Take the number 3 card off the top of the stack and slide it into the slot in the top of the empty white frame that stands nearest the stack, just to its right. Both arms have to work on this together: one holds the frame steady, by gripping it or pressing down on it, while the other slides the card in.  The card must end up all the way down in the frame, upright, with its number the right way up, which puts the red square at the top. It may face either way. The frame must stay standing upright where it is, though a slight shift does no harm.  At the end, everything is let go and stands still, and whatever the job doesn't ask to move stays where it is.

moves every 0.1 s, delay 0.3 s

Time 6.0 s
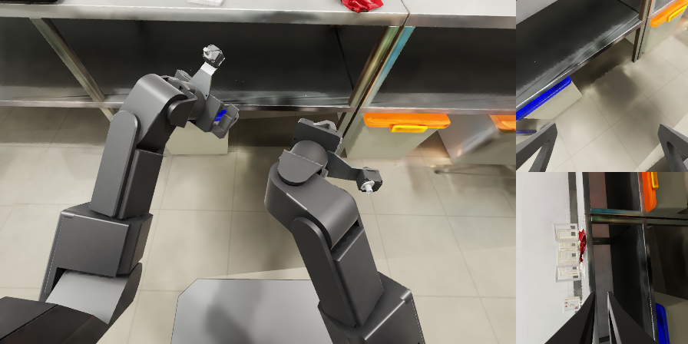C560 R534582318550525583493597475013e555611234 L483594345538568563577514438099e430601257

Re496501497 L529474502498512502500
Re496501497 L526477504498511502500
R499502499 L529477504498511501500
L534475502497511500500e498470537
L533474502497511500500e494465539
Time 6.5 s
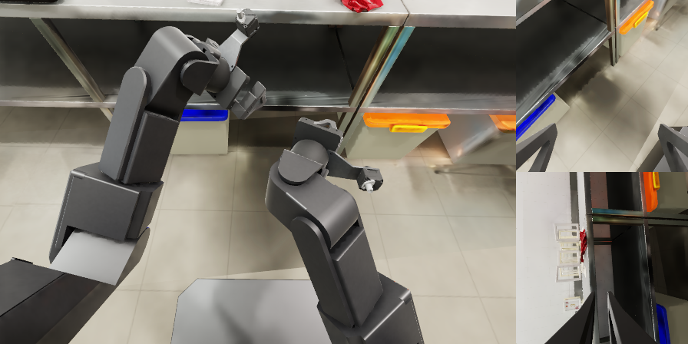C560 R534581318550524583493597476013e554612233 L500580345550571549561511422099e433592274

L524476504499511504500
L522478505497510502500
L529479503497511501500e505466531
L534475502497511501500e506460534
L525477504499510504500
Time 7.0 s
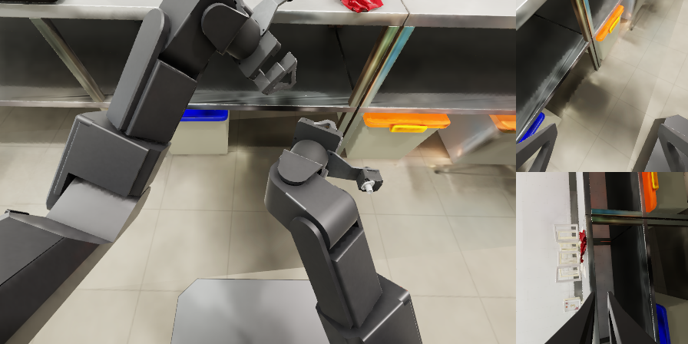C560 R534581318550524583493597476013e554612233 L515568344559573533544505410099e435579289

L514486505499505502500
L516491502497505500500e500475515
L517491499497506500500e497470516
L509488506501504504500
L504490507500502502500
